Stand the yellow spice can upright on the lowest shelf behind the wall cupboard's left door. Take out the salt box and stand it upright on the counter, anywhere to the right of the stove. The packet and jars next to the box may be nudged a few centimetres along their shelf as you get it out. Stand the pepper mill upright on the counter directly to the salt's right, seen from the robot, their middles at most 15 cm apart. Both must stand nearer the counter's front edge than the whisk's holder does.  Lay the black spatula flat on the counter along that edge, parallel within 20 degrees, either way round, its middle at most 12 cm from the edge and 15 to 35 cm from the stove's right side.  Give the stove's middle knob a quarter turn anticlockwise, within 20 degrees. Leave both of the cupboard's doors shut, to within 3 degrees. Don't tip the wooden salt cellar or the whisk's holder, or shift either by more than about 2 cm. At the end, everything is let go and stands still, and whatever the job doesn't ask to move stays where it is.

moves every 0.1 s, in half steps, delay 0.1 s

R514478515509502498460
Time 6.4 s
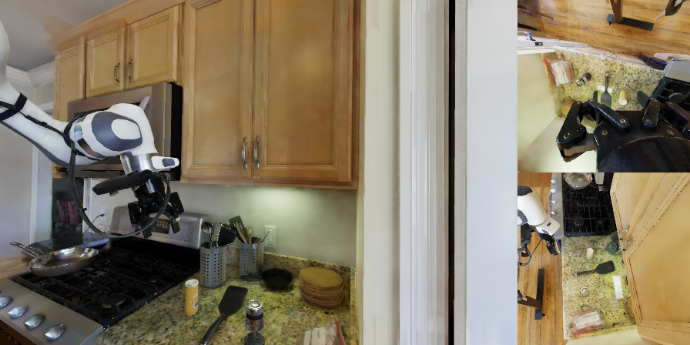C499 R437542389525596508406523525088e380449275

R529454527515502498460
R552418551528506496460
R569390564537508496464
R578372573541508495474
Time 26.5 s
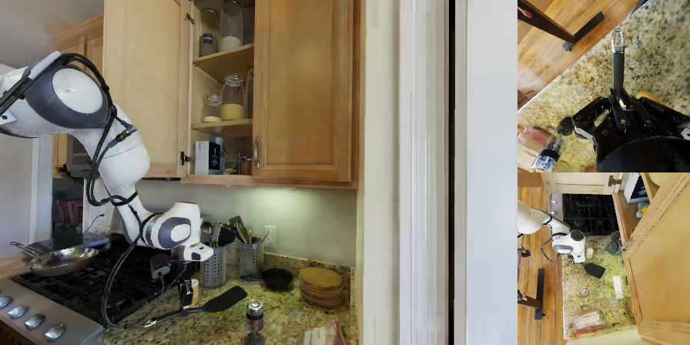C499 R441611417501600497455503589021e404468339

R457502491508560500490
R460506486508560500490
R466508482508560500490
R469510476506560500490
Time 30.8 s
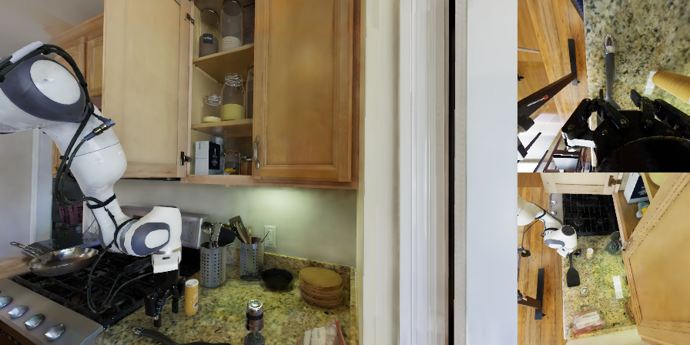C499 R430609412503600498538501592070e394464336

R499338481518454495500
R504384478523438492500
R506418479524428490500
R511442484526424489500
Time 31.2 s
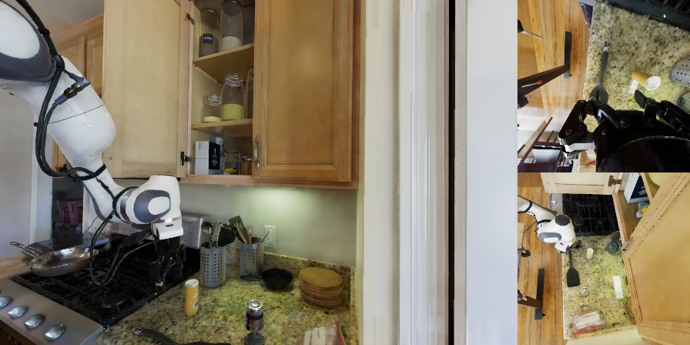C499 R432587414506600507518492598079e395454320

R514456487526422489500
R517460491527422487500
R516460494529422488500
R514460496531422488500
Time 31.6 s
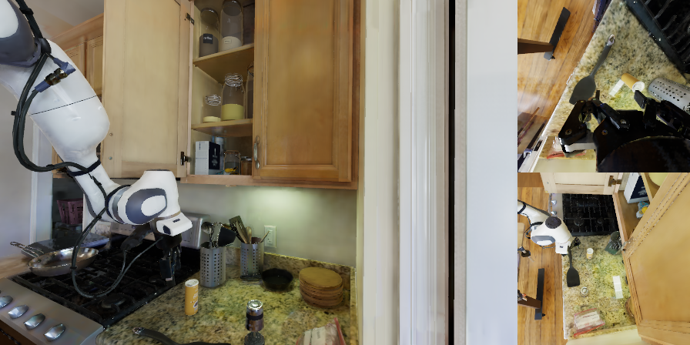C499 R435582415507597521480481596079e396452314

R513460498531422488500
R513460498529428488500
R510464495522442490500
R511462497524440488500
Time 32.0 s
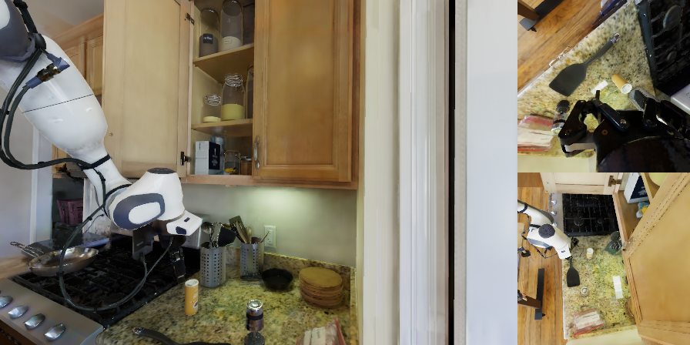C499 R438579417502594535447471580079e396451311

R513460500527436487500
R515456505529428486500
R520456510532422484500
R521458514533418487500
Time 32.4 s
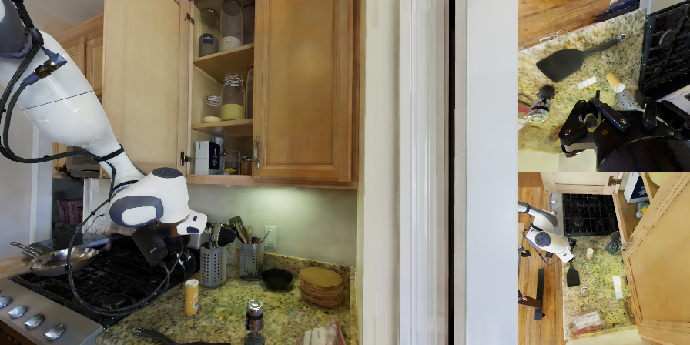C499 R440577417495590544425468557079e397451310

R522464519533418487500
R524474524533420487500
R527492529534422485500
R530508534532424484500
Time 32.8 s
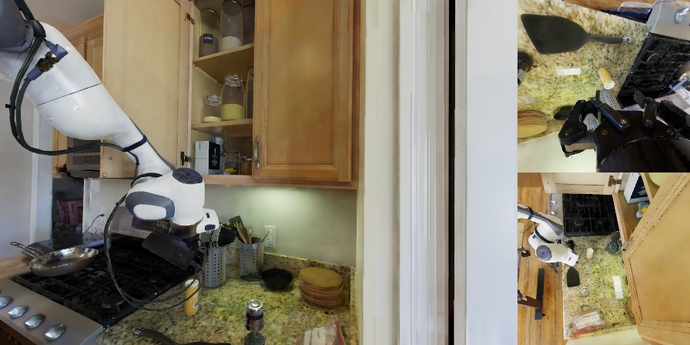C499 R442573419480583551407467518079e399451311

R530526538532424484500
R531538545532424484500
R531552549534424485500
R533562551534424485500
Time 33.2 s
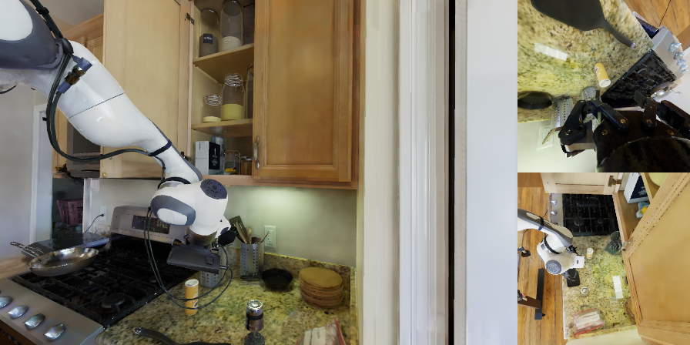C499 R445578423465578552406473478079e404456320

R534568556534424485500
R533570558534424485500
R531568559533428487500
R529564557533430487500
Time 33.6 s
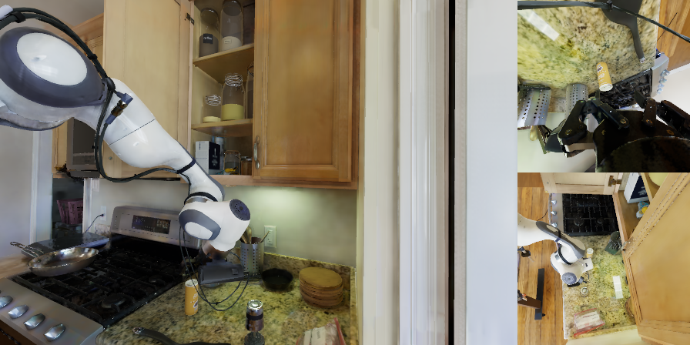C499 R448589428452574547420484442079e411465333

R528552548528440490500
R525538541524448490500
R521516529518466495500
R517498520514478496500
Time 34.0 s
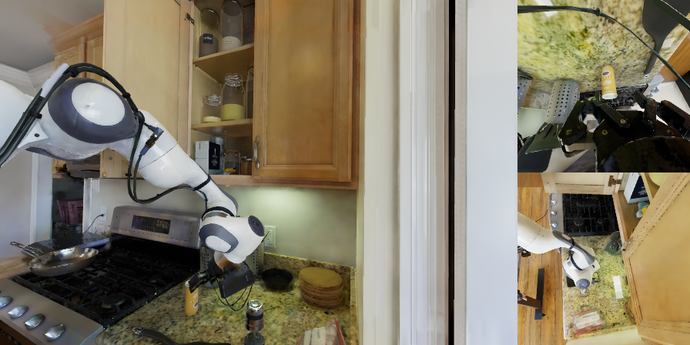C499 R450599434443572540439495421079e418477343

R513486512509488497500
R508478507509492498500
R505476504508494500500
R506476502506494500500
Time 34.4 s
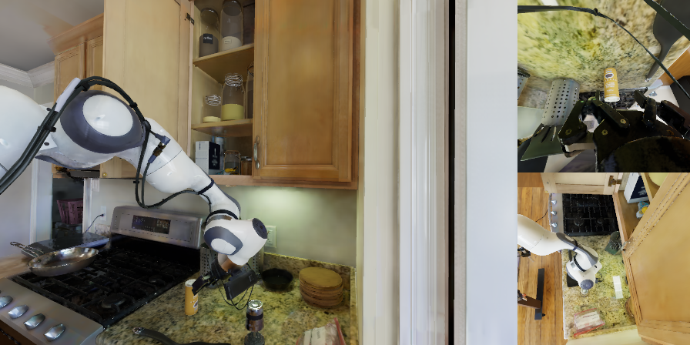C499 R451601435442572538443497418079e420480345

R506480500506496500500
R502484499
R499488498
R495492496
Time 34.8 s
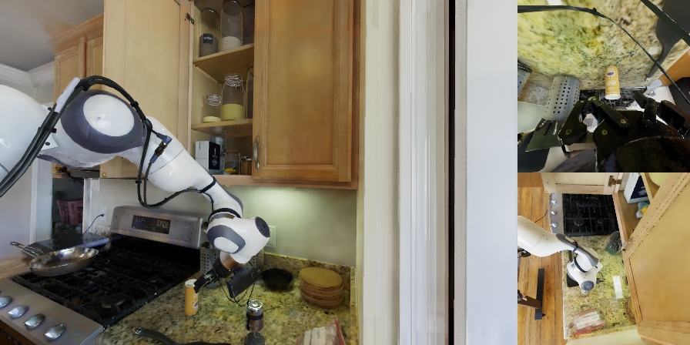C499 R452599436441571539444500417079e421480345

R495496496
R495498496
R495500494
R497502495
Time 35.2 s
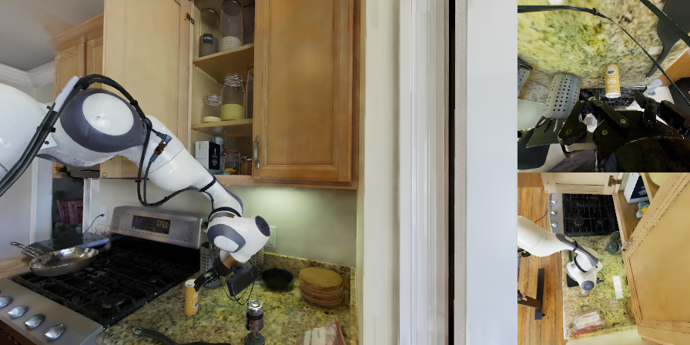C499 R452598436441570539445500417079e421480344

R497502495
hold
hold
hold
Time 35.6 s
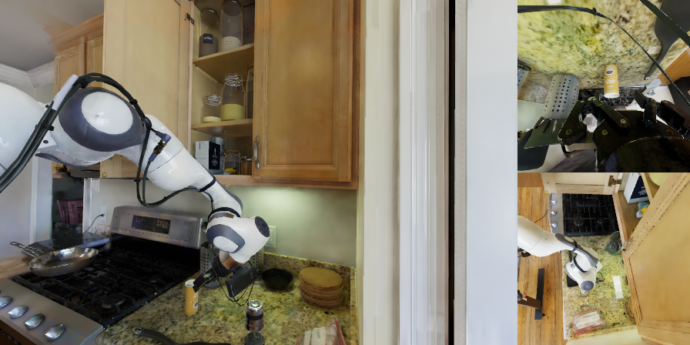C499 R452598435441570539445500417079e421479344

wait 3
R488518513
R474534524
R460548536
R456556541
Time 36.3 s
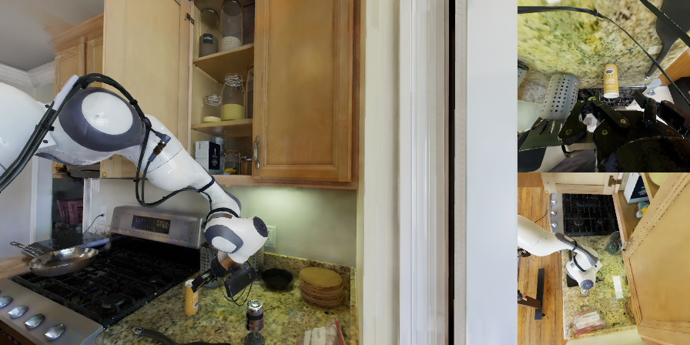C499 R449599436441570539445500416079e421479344

R463556541
R470548539
R477536537
R483528537
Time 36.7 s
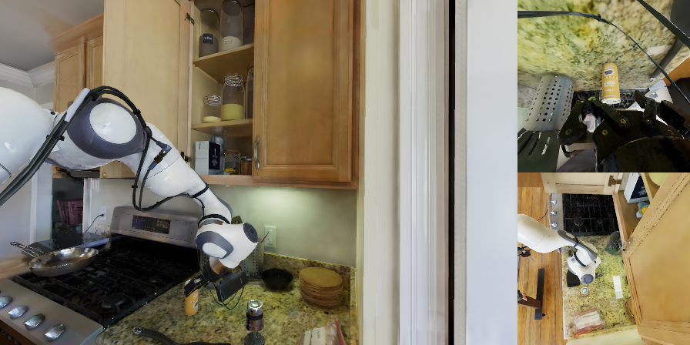C499 R443605439440571538446499416079e419482347

R487522536
R495518532
R497518530
R497518530
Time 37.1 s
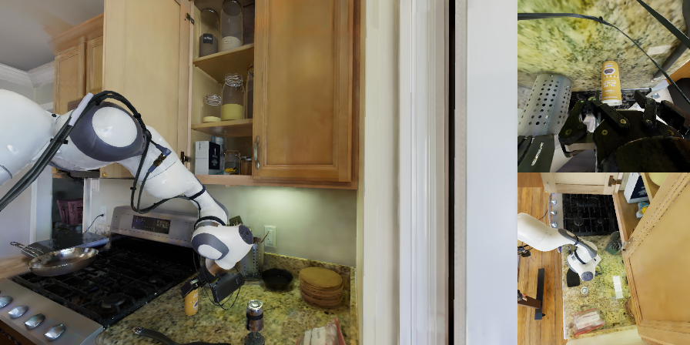C499 R439607441441571538446499416079e418482348

R495518532
R492520535
R494520534
R497518530
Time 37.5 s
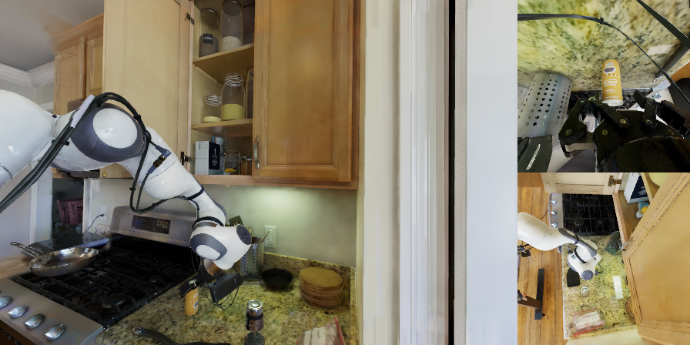C499 R437607443441571538446500416079e418483348

R503516526
R505514524
R508514523
R508514523500504500460
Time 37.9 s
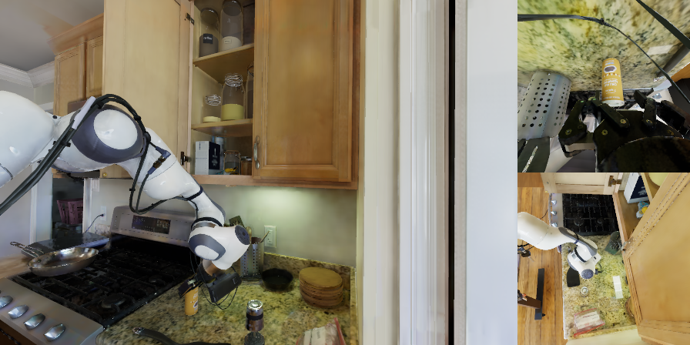C499 R437608443441571538446500416079e418483349

R507514519500504500460
R504510514500502500460
R504506507498502501460
R503502503498500501460
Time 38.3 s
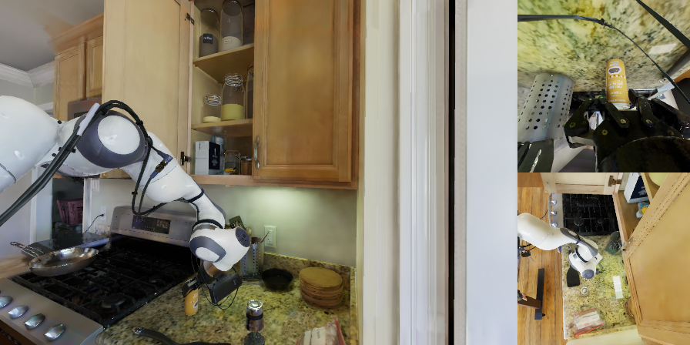C499 R437609446441571539445500417052e418485350

R502498499498500499460
R499498496500500500460
R497498495500500500460
R497498495
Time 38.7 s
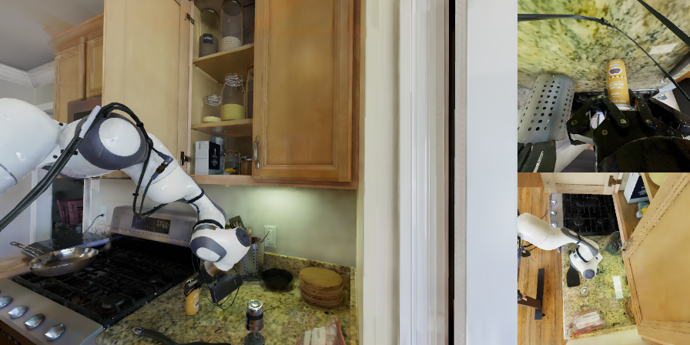C499 R438610447441571539444500417047e418486350

R497498495
R497498495
R497498495
R497498495
R497498495
R497498495
R497498495
R497498495
R497498495
R497498495
R499498496
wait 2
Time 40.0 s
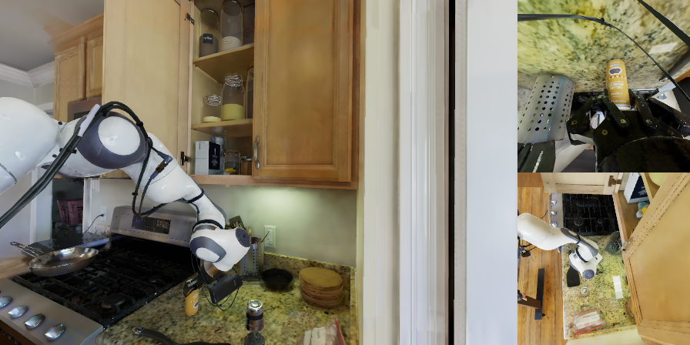C499 R437610446441571539444500417047e418486350

hold
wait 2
R501466502
R501432502
R507384498500504500490
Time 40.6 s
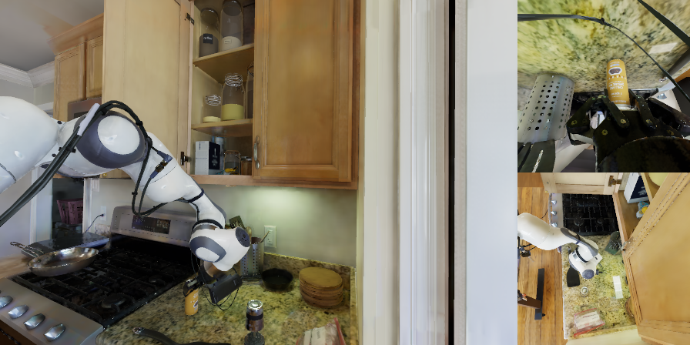C499 R437608446441571540444500417047e417484349

R513346491498508501490
R524324482497520503490
R535318473495528503490
R542322464495536503490
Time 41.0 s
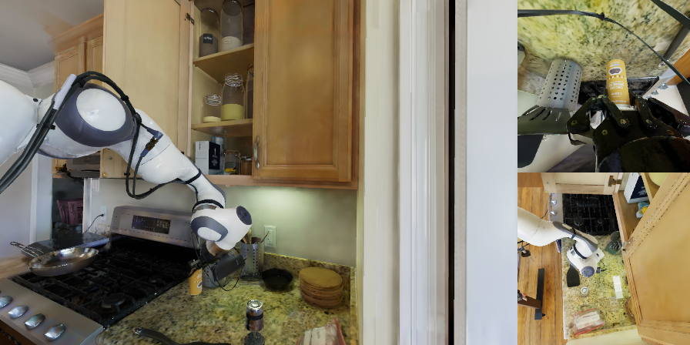C499 R441588447444570544439502420047e415475342

R545328461495540503490
R547334462495544503490
R548336464496544501490
R545336467496546501490
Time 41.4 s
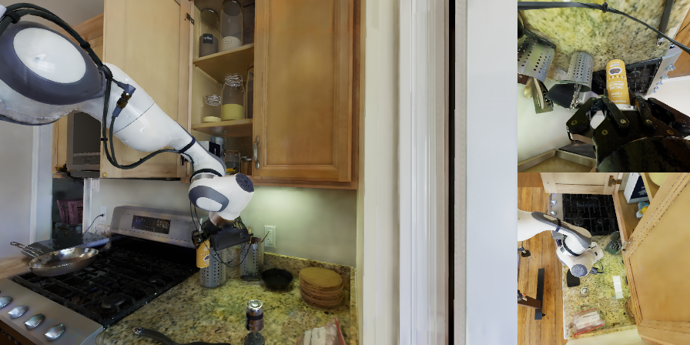C499 R449562444453570554425501434047e410462328

R541334473496548501490
R535332479496550501490
R528330483496552501490
R518328489496556501490
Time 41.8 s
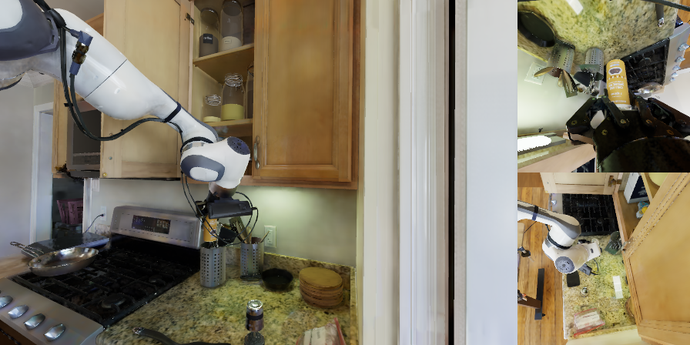C499 R456537440467570563412501453047e405453313

R512326493496558501490
R498326501498562501490
R487326509500564500490
R477326516500566500490
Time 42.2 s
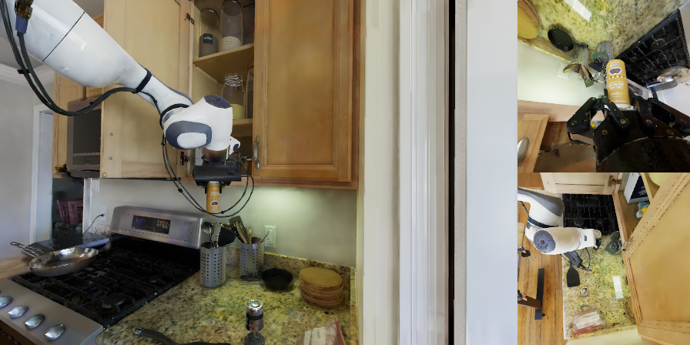C499 R459511439486571569402500480047e399449300

R471328521500568500490
R476336539502564501490
R489342557504562501490
R515384582504546501490
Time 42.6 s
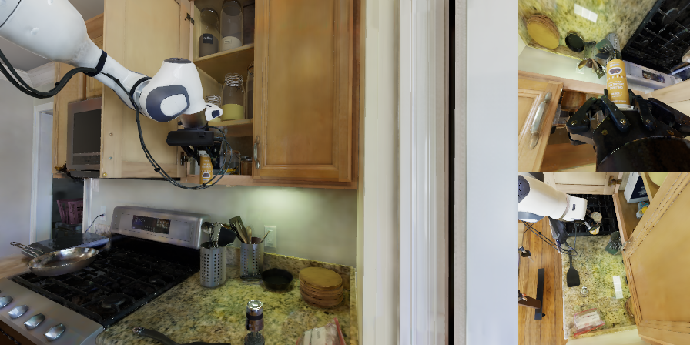C499 R453490441505572570400500507047e394447292

R537426601502530501490
R548468598498518501490
R554488591498512501490
R544494569498508501490
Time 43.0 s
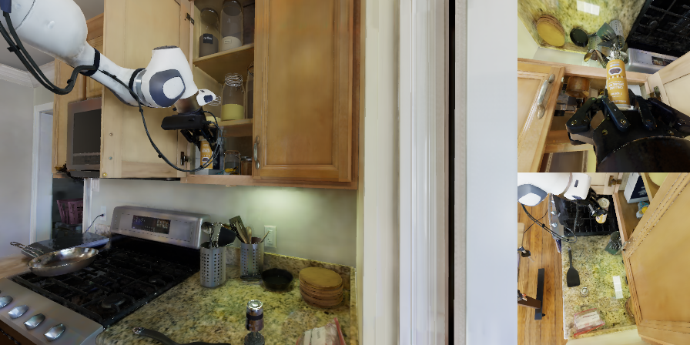C499 R452475451517570569403500524047e394448298

R532490547498506501490
R522488532498506501490
R517484522
R516486517
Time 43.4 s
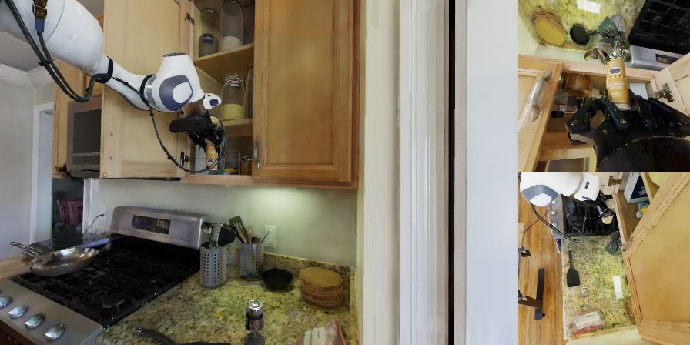C499 R455476456517570569403500525047e397449304

R516490515
R516490515
R513492514
R505492510
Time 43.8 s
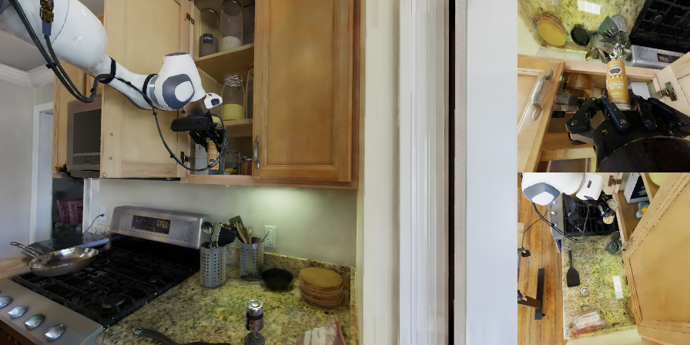C499 R456475457518571568404499527047e397450306

R501494504
R498496499
R497498497
R497500495
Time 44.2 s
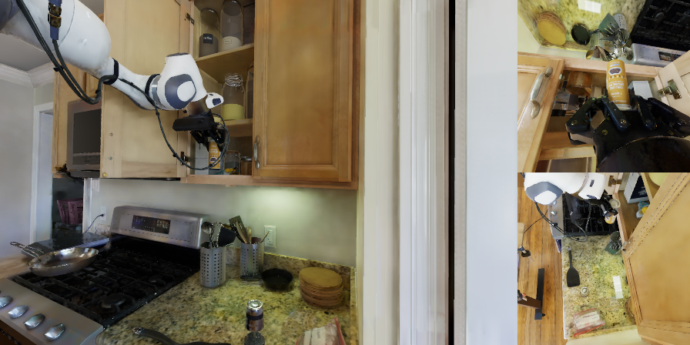C499 R457474459519571568404499527047e398450308

R497500495
R497500495
R510502522
R523504549
R526504554
R537508573
R543508586
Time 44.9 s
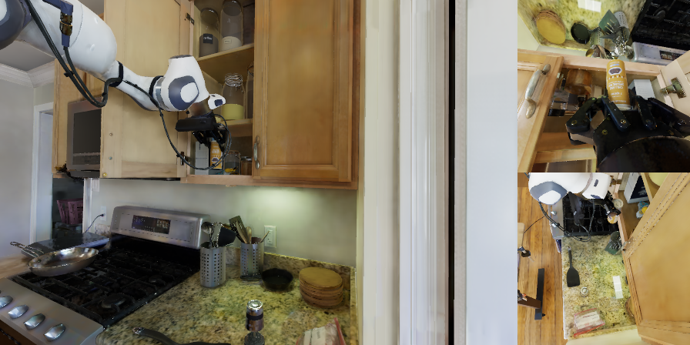C499 R459474462519571568404499527047e400452312

R544504592
R546504597
R544502597
R540500589
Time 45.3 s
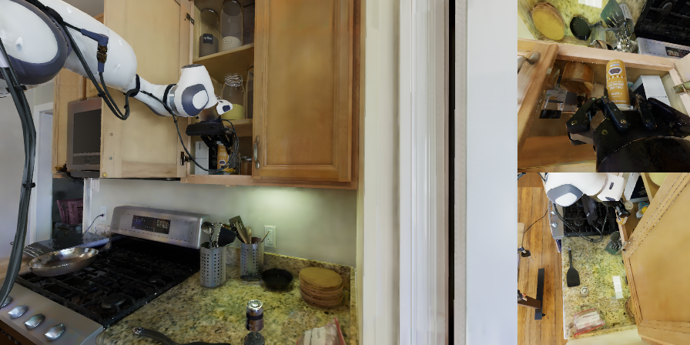C499 R464476472519572567404500527047e405457323

R533498579
R525504564
R518510551
R513514541
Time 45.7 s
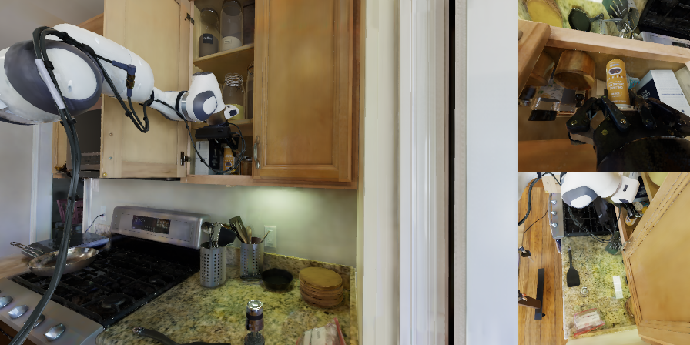C499 R468477481519572567404499527047e409464332

R509514532
R503508524
R501508517
R498510514
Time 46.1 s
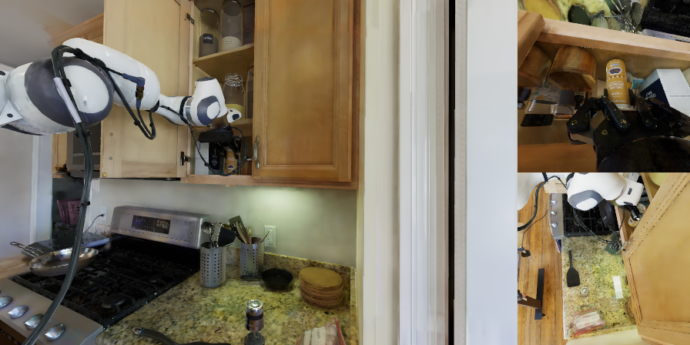C499 R471480485519572567404499528047e411467336

R497514512
R495516509
R495514509
R496510507
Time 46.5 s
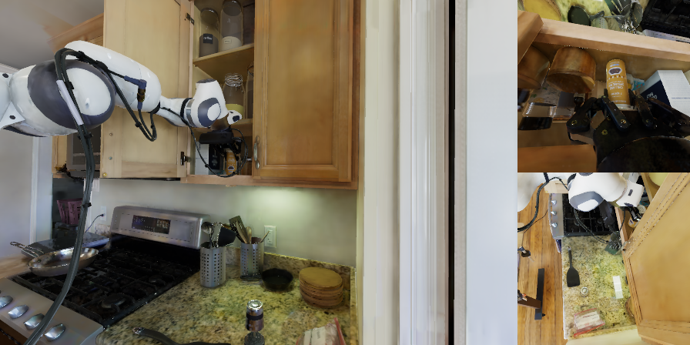C499 R471481485519572567404499528047e411468337

R496506507
R496506507
R496506507
R496506507
R496506507
R496506505
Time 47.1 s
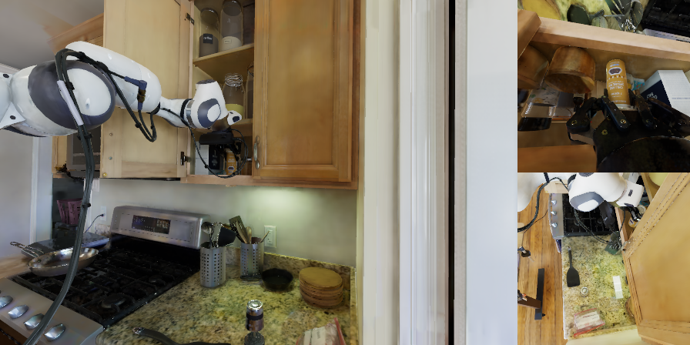C499 R471482486519571568404499528047e411468337

R498506501
R498506499
R498506499
R497506497
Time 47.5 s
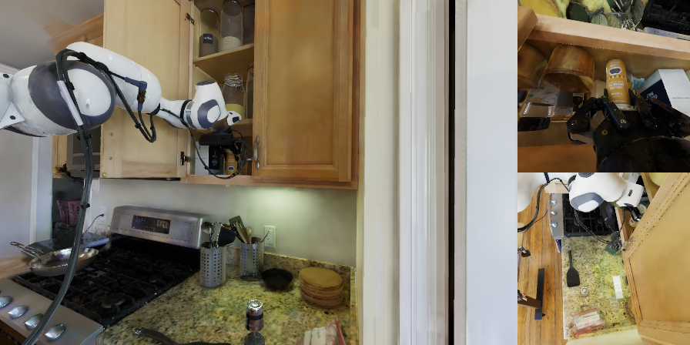C499 R471482487519571568404499528047e411468337

R497506497
R497506497
R497506497
R497506497
R497506497
R497504497498498499528
R497504497498498499528
R497502497498498499528
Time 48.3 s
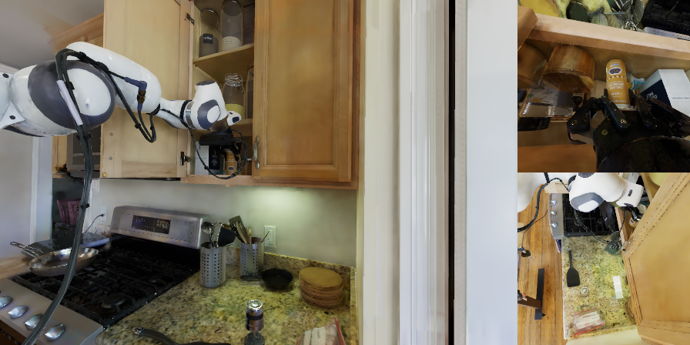C499 R471482487519571568404500527050e411468337

R499492498500500500521
R493470475502500499512
R487454452
R478444427
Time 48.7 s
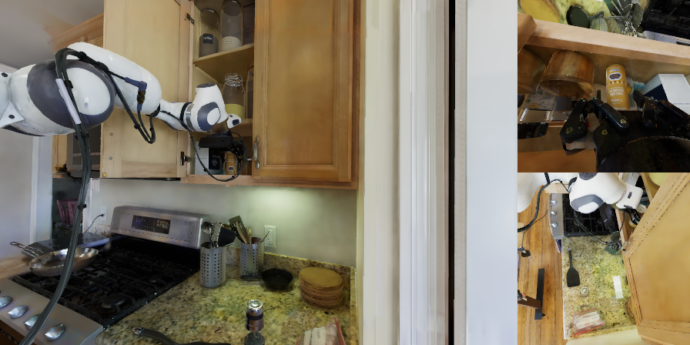C499 R470485486518572567404500527075e411467336

R473438409504496499500
R460442396515482498513
R449448391525468499513
R438458398536456498511
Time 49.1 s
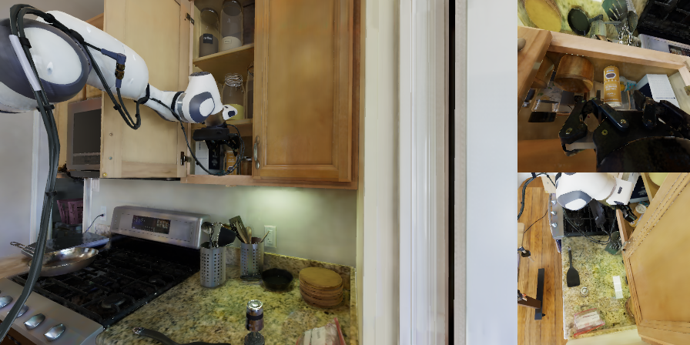C499 R466478476515569571402499522082e406459325

R434466405541452495500
R430468448552456494500
R431466488558462494500
R433464549566476496500
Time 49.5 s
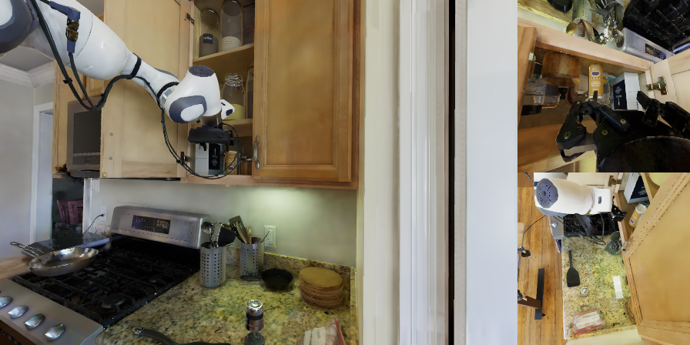C499 R455474466495552585400496496088e401452311

R438462596569486500500
R450460621562494502500
R460460634556496502500
R480454630543500502500
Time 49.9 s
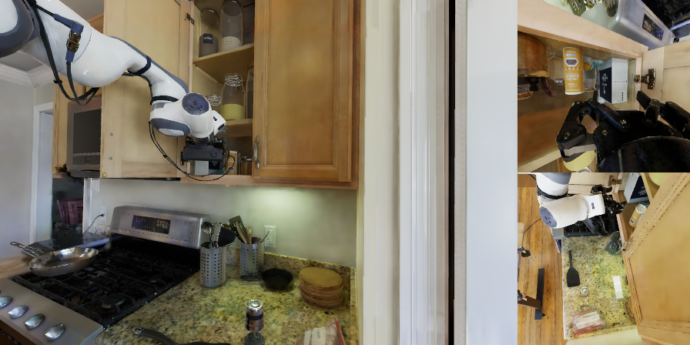C499 R443474476486524596401498486088e400452313

R497450622533500501500
R511448605523502500500
R515448592516504501500
R515448575515504500500
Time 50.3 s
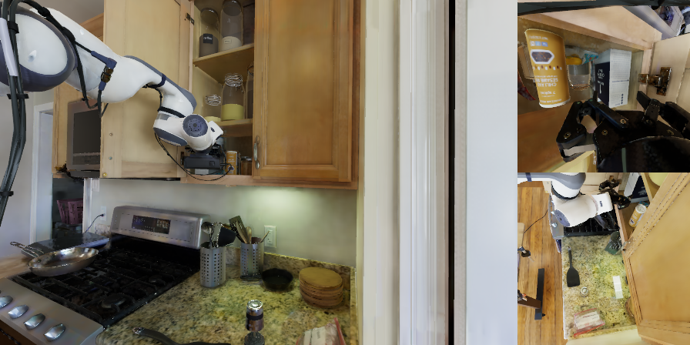C499 R439474489484513598401499484088e403457323

R512452564513504500500
R513456548511502499500
R514458537509502498500
R515460527508502500500
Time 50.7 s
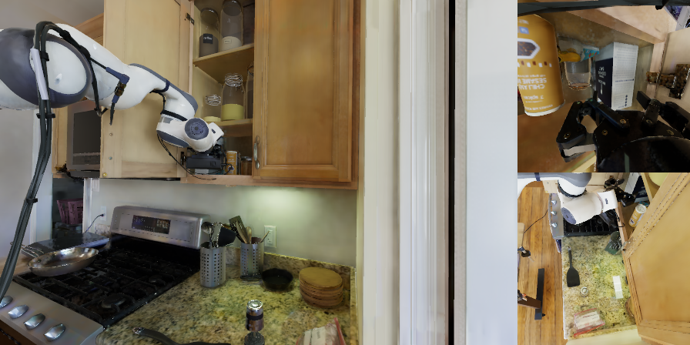C499 R439473495485511598401499485088e405460328

R514460523508502500500
R513462520508502500500
R513462520508502500500
R511464520506502500500
